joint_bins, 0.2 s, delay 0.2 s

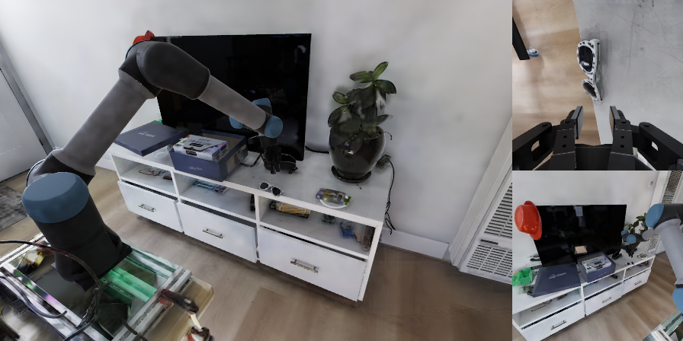R joints -200 -37 76 -123 -111 -105, 692 -208 106, -22 -31 -93, 98 -11 -19, 32. Camera -180 -632 698, 73 44 -52, 48 -87 -6

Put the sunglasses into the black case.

132 135 125 131 117 130 97
